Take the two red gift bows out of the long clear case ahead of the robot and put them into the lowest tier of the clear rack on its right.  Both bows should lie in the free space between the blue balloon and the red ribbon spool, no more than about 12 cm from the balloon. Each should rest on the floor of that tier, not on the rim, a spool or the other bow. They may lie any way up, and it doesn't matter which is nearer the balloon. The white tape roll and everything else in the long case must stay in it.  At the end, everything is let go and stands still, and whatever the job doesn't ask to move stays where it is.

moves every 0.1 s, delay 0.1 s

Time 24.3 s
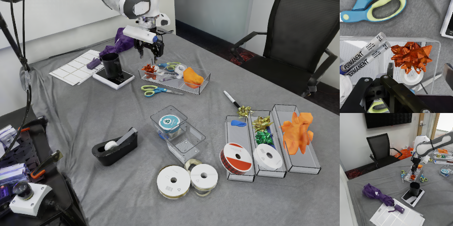C542 R464632485488599506412486546074e397520401

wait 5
R499510501501501501500
R499519503501502501500
R499525504
R500521505
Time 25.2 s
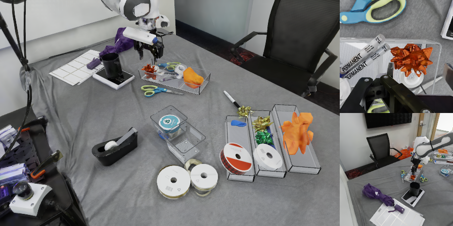C542 R464634485487599505412486546074e397521401

R502519507
R502515508502502499500
R502513508502502498500
R501512507502502498500
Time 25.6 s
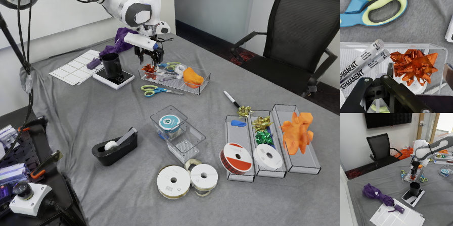C542 R463641485486599505413485546074e398524402

R501512506
R502511506
R502511505
R502510505
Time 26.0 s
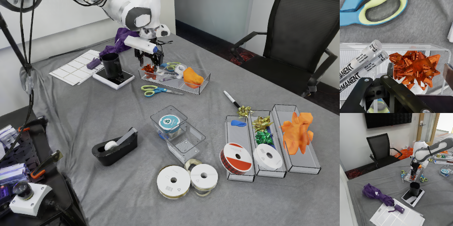C542 R463643486486599506413485546074e399526403

R502507505
R503504505
R503502505
R503501504
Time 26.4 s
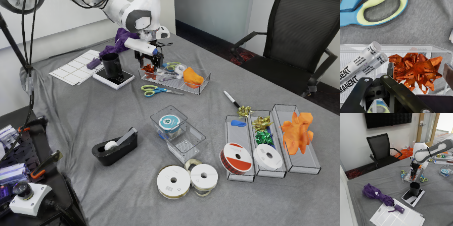C542 R463645486486599506413485546074e399527403

R503502504
R503502504
R502502503
R501501502
hold
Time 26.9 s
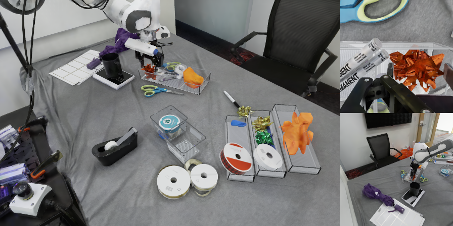C542 R463646487488599507413486546074e399527404

hold
hold
hold
hold
